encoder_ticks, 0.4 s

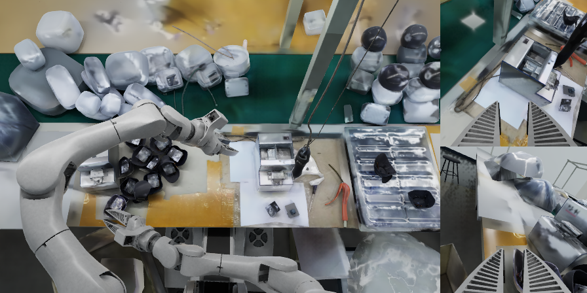R joints -66 -4 -85 -94 0 -30 -11, 297 415 51, 41 83 -38, 88 -24 41, 30. L joints -17 45 106 -102 -104 47 -4, 531 -26 213, 17 -55 -82, -82 -54 19, 45. Camera 73 -6 1263, 40 2 -92, 5 -100 0
1302,2002,1084,984,2047,1706,1924,30,1853,2557,3257,887,867,2587,1999,45

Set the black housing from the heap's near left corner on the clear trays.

1304,2003,1088,985,2049,1707,1927,29,1853,2557,3257,887,867,2587,1999,45
